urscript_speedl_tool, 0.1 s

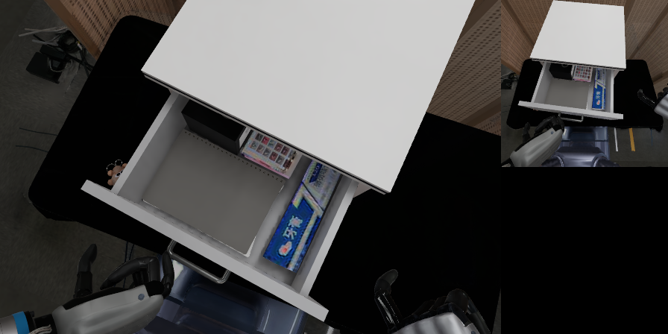R 208 436 -63, 21 93 29, -67 -8 74, 88, tips -12 82 133, -18 155 142, -21 85 84, -35 80 71, -51 87 61. L -163 482 0, -20 69 70, 93 35 -8, 83, tips -17 86 131, -11 154 137, 6 84 83, 22 84 71, 39 90 64. Camera 1050, 0 97 24, 100 0 0

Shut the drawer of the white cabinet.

speedl(in_tool([0.000, 0.000, 0.000, 0.00, 0.00, 0.00]), a=5) # right
rq_move(3) # right
set_thumb([0.000, 0.000, 0.000]) # right
set_index([0.000, 0.000, 0.000]) # right
set_middle([0.000, 0.000, 0.000]) # right
set_ring([0.000, 0.000, 0.000]) # right
set_little([0.000, 0.000, 0.000]) # right
speedl(in_tool([-0.013, -0.013, 0.021, 0.00, 0.00, 0.00]), a=5) # left
rq_move(17) # left
set_thumb([0.000, 0.000, 0.000]) # left
set_index([0.000, 0.000, 0.000]) # left
set_middle([0.000, 0.000, 0.000]) # left
set_ring([0.000, 0.000, 0.000]) # left
set_little([0.000, 0.000, 0.000]) # left
